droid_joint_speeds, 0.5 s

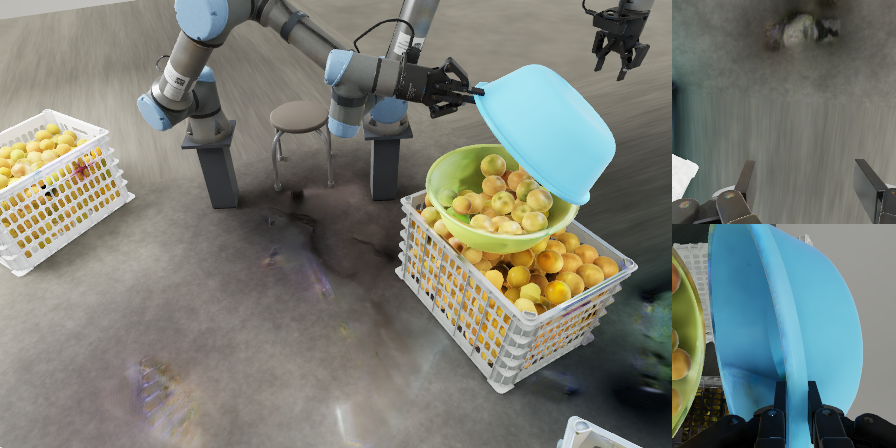R joints -33 -131 -77 17 112 -94, 508 422 659, 17 97 -17, 4 17 98, 15. L joints -8 -106 -83 -81 90 147, 212 885 555, 0 0 -100, -91 -42 0, 66. Camera 1393 104 1114, -74 1 -67, 4 100 -3

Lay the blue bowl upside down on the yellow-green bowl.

[-0.04, -0.04, -0.24, 0.27, 0.04, -0.01, 1.00, 0.00, 0.00, 0.00, 0.00, 0.00, 0.00, 0.25]
